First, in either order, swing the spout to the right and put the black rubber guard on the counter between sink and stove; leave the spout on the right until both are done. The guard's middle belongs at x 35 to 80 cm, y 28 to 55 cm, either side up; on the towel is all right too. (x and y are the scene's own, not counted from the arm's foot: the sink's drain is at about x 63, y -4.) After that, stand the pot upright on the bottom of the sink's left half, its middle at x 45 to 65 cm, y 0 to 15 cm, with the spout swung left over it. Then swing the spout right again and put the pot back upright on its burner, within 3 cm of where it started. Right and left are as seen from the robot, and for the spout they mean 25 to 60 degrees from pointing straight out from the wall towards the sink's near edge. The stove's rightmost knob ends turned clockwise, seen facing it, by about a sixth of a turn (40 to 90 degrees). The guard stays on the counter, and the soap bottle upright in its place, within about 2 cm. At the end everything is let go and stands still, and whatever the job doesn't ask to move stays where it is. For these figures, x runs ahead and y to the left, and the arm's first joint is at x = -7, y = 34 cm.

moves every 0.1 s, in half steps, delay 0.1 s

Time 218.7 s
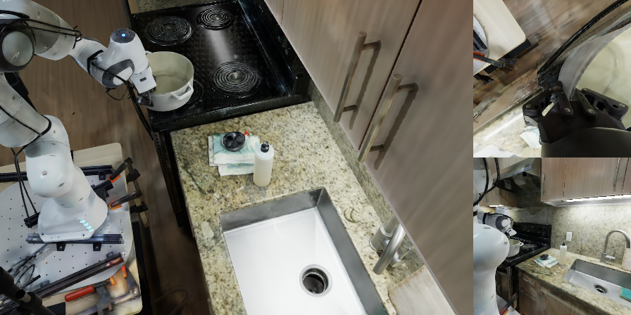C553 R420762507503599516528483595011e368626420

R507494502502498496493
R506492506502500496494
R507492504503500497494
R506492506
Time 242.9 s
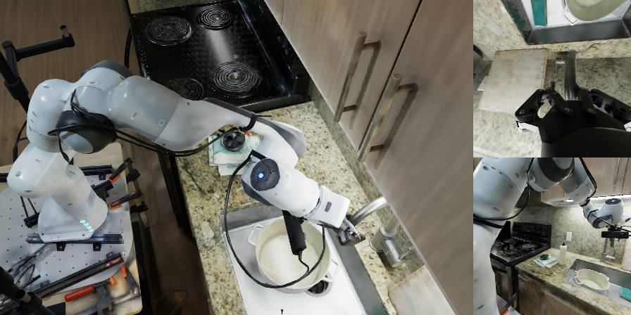C553 R578721355571571498489513599046e428647392

R562494438487466495500
R572494440487464495500
R572492445487466495500
R569498440486466494500
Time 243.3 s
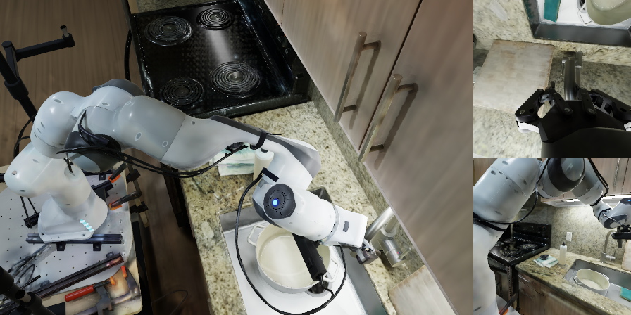C553 R583721346571571504477518596046e432653386

R567504434485464495500
R527516441489472494518
R489526445493480496518
R454532455496486496515
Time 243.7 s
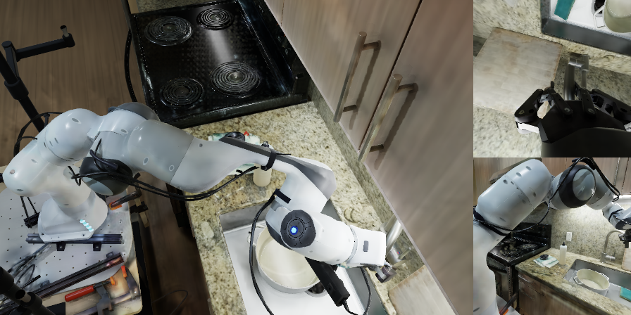C553 R590723335570571509464524590054e438664378

R455518476497490497506
R445524497501494501500
R437534515503498509500
R427544525504500513500
